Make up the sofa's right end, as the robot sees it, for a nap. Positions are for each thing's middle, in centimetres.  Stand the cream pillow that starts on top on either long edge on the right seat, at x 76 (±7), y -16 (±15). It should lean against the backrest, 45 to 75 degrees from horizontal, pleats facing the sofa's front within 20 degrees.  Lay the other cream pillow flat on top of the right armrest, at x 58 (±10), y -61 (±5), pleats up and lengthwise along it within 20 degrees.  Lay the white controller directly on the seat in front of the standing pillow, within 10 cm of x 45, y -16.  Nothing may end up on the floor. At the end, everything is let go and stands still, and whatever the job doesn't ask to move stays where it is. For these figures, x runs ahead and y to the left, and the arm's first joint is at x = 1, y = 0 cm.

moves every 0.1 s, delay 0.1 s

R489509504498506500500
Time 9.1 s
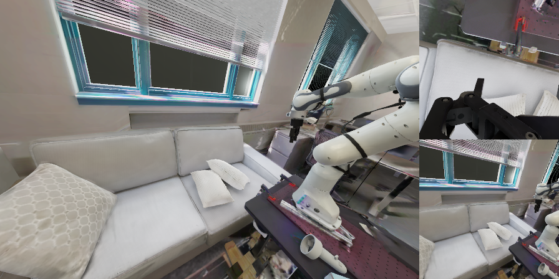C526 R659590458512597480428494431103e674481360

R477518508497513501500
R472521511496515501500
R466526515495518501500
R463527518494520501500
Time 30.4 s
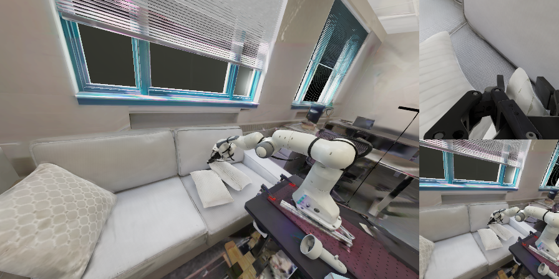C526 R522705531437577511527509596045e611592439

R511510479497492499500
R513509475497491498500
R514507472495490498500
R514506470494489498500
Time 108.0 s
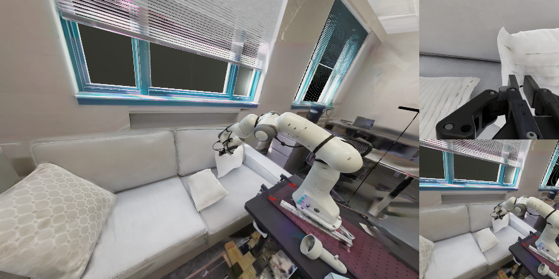C526 R552681535467582547584502554008e591553428

R505502498501502497500
R502502498
R501501499
hold
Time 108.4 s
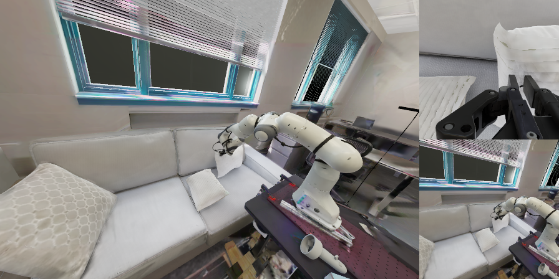C526 R553681535470582548585500553008e591553428

hold
hold
hold
hold
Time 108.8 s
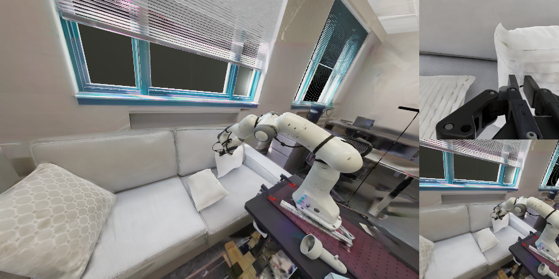C526 R553681535471582548585499553008e591553428

hold
hold
hold
hold
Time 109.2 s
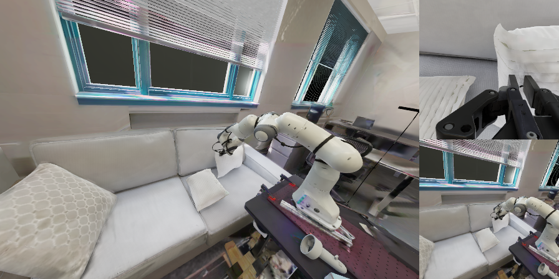C526 R553681535471582548585499553008e591553428

hold
hold
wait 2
R492501485498496499506
R485503472495492496506
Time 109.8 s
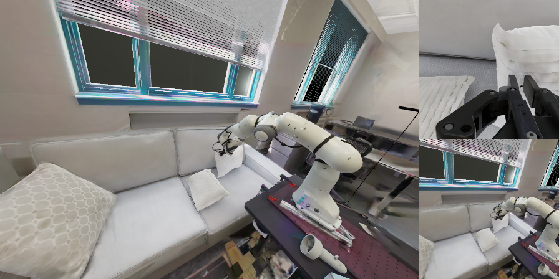C526 R553681535471583548585499553009e591553428

R483502467494490496505
R480502459493490495508
R479500455493489495508
R481498457494490496506
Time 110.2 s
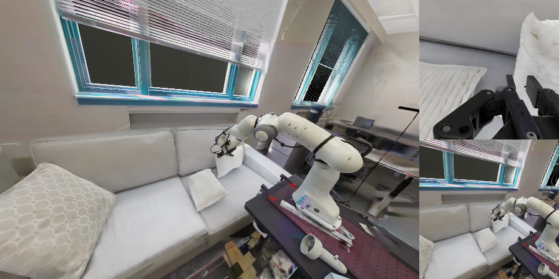C526 R548684530470585544580498559017e590553427

R479501456494490497510
R477503456495491498510
R477505458495491499508
R474507459496491499513
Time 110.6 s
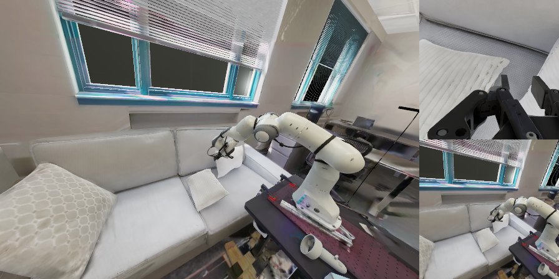C526 R540686520470587538574496567033e588552422

R472509461497491500513
R471512462498491500512
R469515463499490500515
R468517466500490499512
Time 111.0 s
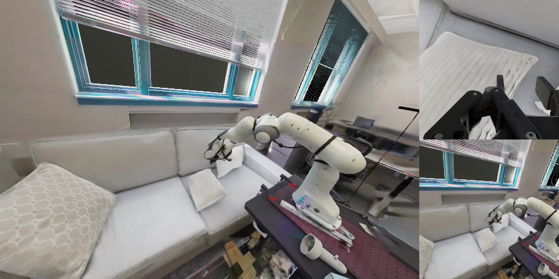C526 R530689507467588533569499573046e585553418

R466518469501490500512
R465519471502490500513e495521490
R464520472503490500512e495524490
R467518475503490500509
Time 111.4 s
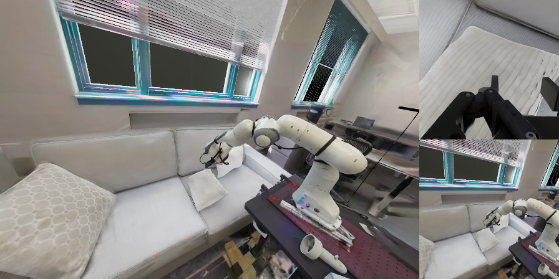C526 R520694496463589528562500578066e583556414

R475514483503492500500
R479513487503493499513
R482511489503494499513
R483510489503495500510
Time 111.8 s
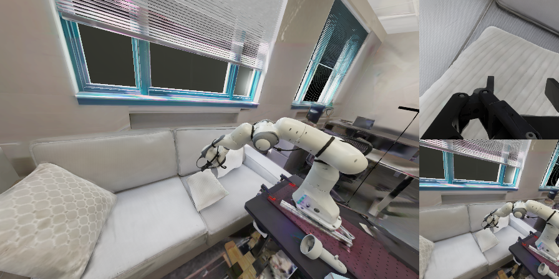C526 R512697490461588526556500583078e582561412

R484510490503497500500
R487509491502497500500
R489508493502498500500
R491507494502498499500
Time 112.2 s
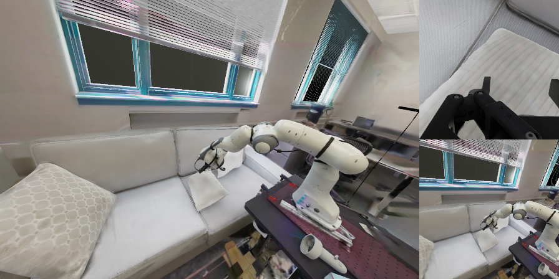C526 R508699486460588526553499585083e582564411

R491506495
R491506495502498499500
R492506495502498500500
R495505497
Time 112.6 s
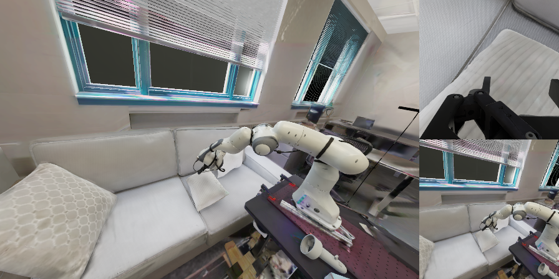C526 R506700484459588525552500586083e582566410

R497504499
R499503500
R499502500
hold
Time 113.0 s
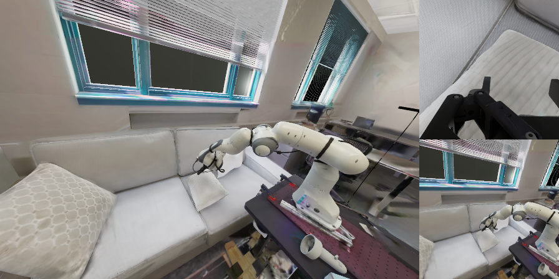C526 R505701484459588525551500586083e582567409

hold
hold
hold
hold
hold
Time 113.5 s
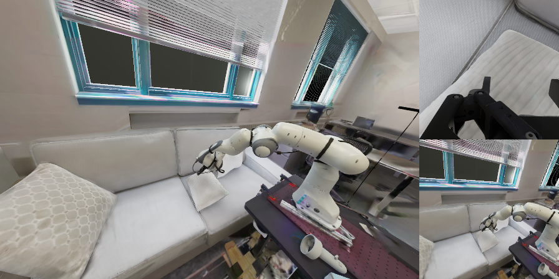C526 R504702483459588526551498586083e582568409

hold
hold
hold
hold
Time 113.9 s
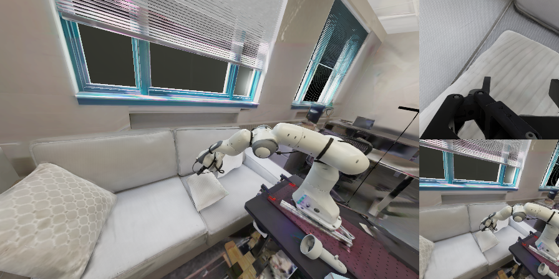C526 R504702484459587526551498586083e581568408

hold
hold
R498510501501500502500
R495521503501500504500
R492531504502500505500
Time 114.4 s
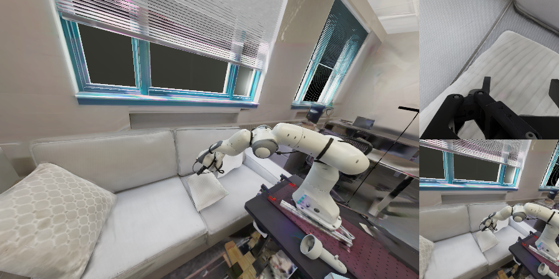C526 R504702484459587526550498586083e581568408

R491538506503500507500
R494537502502500506500
R496533498502500505500
R503520487500500501500
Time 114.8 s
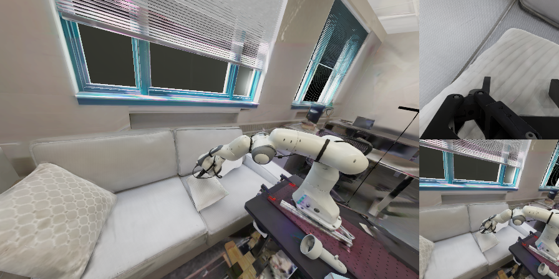C526 R504711483456585527550498587083e584579409

R509509476498500498500
R517507466495500494500
R521506461493500493500
R525505458493500492500e490466498
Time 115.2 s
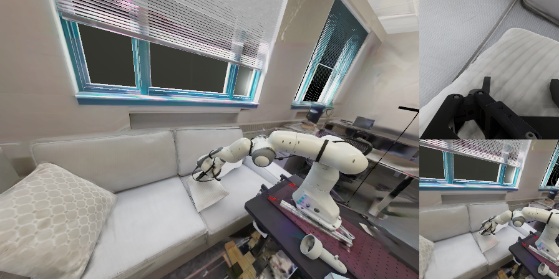C526 R503714481455585529549497587083e585582409

R524505463493500492500e492469500
R524505464493499492500
R524505467493499492500
R524505470493500493500
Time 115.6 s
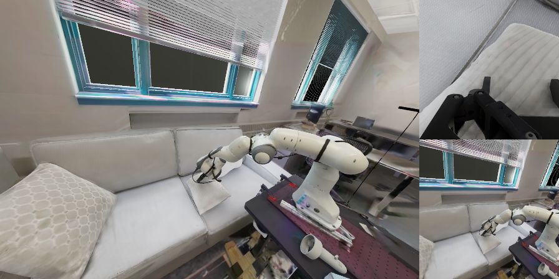C526 R506714475458587527549496587083e583578408

R523504472494500493500
R522504472494501494500
R521504472494501494500
R521504473494501494500
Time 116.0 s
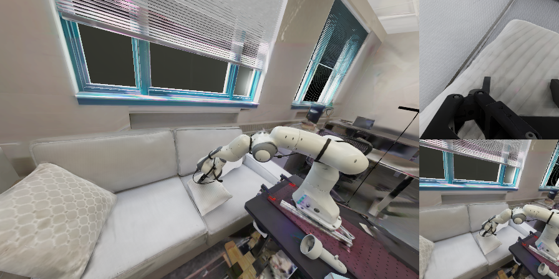C526 R508714472461588525548496588083e582575407

R520504474494501494500
R518504476495500495500
R517504479495500496500
R516504482495500496500
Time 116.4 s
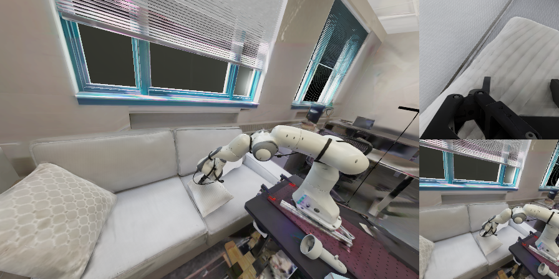C526 R509714469462589525548496588083e581573406

R515504483495501496500
R515504483495501496500
R514504484495501497500
R514504484496500497500
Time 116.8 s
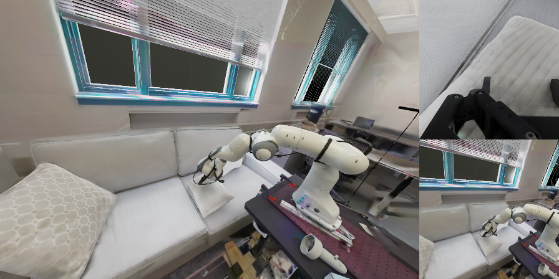C526 R510714469463590524548496587083e581572406

R514504484496500497500
R514504485496500497500
R513504485496500497500
R513504487496500497500
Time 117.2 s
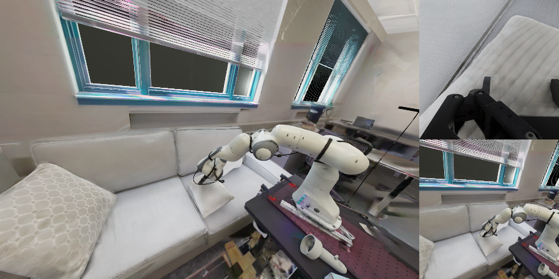C526 R510713468463590524548497587083e581572406

R512504488496500497500
R511504489497500497500
R510505490497501498500
R509505492497501498500
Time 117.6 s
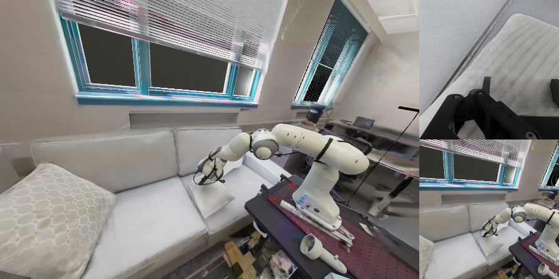C526 R511713467464591523548497588083e581570406

R507505493
R507505494
R506505494
R506505495
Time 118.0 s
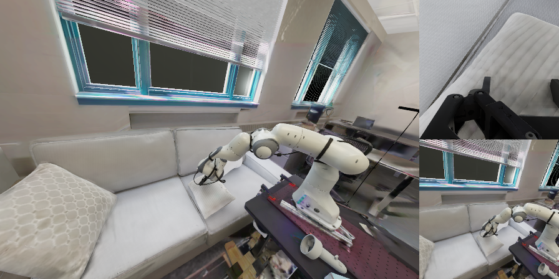C526 R512713466465591523549497587083e581570406

R506505495
R515504482496500495500
R523503470493499490500
R533502460491498486500
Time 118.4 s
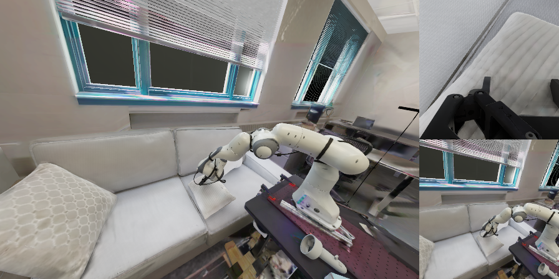C526 R512713465466591522548497587083e580569405

R541501454490498483500
R547500457491499483500
R547499465491499484500
R544498474492500486500
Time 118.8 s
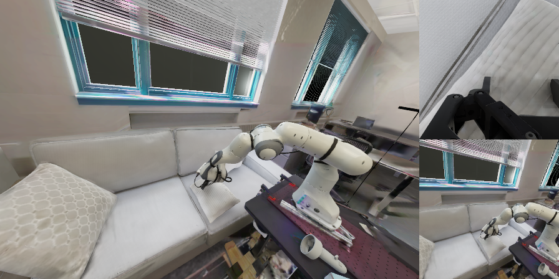C526 R519713454477596514546498589083e578563396

R534498484494500490500
R530499488495500491500
R526499490495499492500
R523500490495499493500
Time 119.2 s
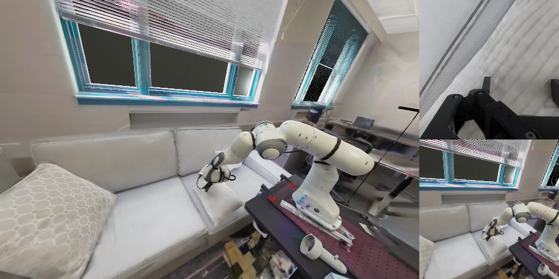C526 R527713449485598510545498589083e577558392

R521500491496499493500
R518500492496499494500
R517500492497499494500
R515500492497499495500
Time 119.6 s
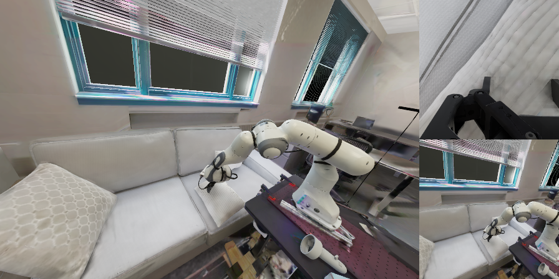C526 R531713447490599507545498589083e577556391

R515500492497499495500
R512500494497499496500
R509500496498499496500
R506500497498500497500
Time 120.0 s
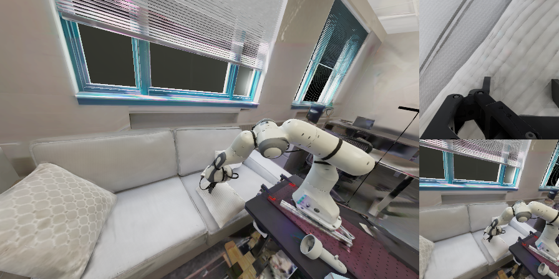C526 R534713446492600505544499590083e577555390

R504500498
R503500498
R503500499
R502500499
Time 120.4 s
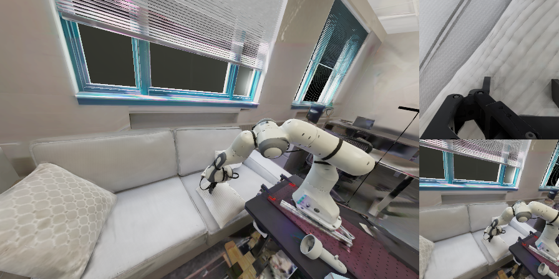C526 R535713445493600505544499590083e577555389

R502500499
R502499499
R496495496498491496505
R490491492498484494505
R484487489498477493509
R478483489498474493505
R472482490498472493509
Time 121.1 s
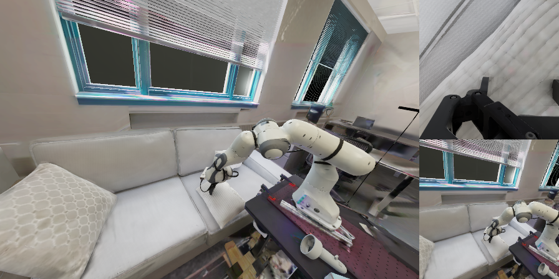C526 R535712442499600502531499595091e576554387

R468482492498471494500
R467489492498471494506
R467496492498470494500
R467502491499470493500
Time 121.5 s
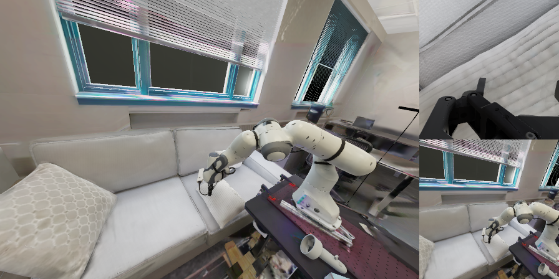C526 R530709437506600499506500600099e576554383

R467508491499469493500
R467513492500469493500
R466516491500469493500
R466524492500470493500
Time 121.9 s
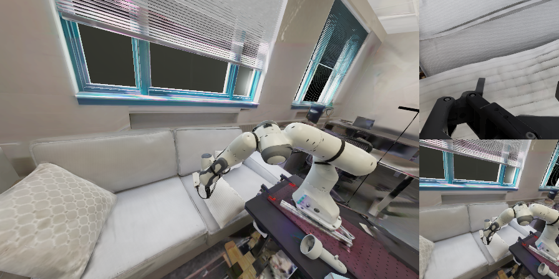C526 R524709431514599499479504598100e576557381

R465531492500470492500
R469541496501477494500
R473550500502484496500
R478548504502490498500e515568525
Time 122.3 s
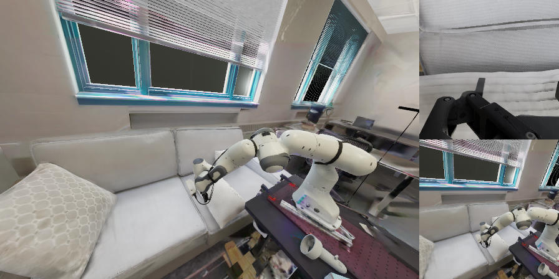C526 R519716427522598501458508591100e577568382

R482551506502494498500e521574532
R482551505502497499500
R481543504
R492534508501500500500e526547550
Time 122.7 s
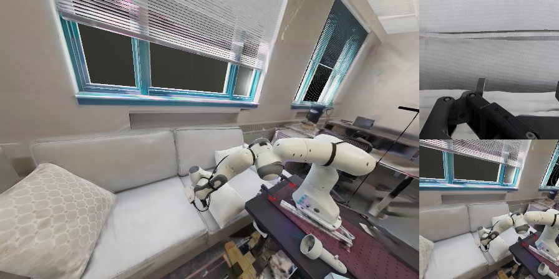C526 R518727427526596505453508588100e580582386

R502524517501502499500
R514513524501504498500
R523507525502504497500
R531502519503503496500
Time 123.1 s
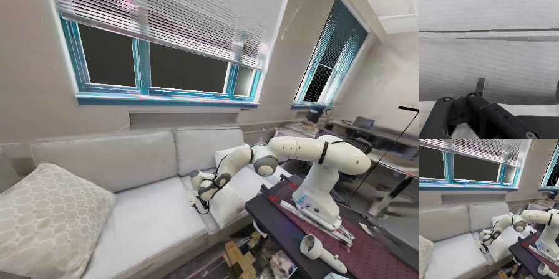C526 R522736429528596505453509588100e585590399

R538499513503502496500
R529496509503501497500
R531492511503501498500
R530489513503501498500
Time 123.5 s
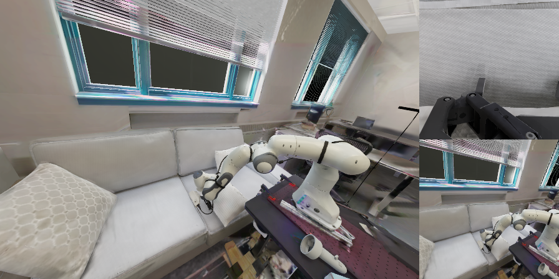C526 R531739432532595505456511589100e584588402

R531489515503501498500
R523489513503501499500
R520489513503501499500
R517490512503501500500
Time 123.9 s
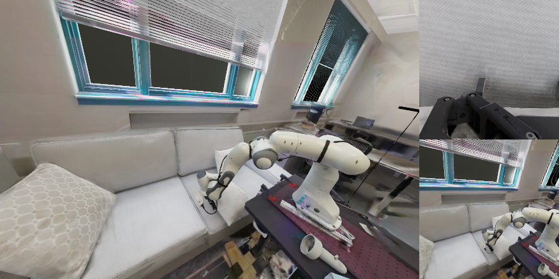C526 R540739433535594505458511590100e583582403

R515490512503501500500
R513491513503500500500
R511492513503500500500
R509492513503500500500
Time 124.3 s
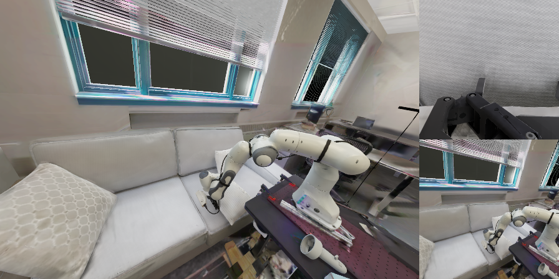C526 R545738433536593505459511590100e582578403

R508493513503500500500
R508493513503500501500
R505493513503500501500
R503493513503500501500
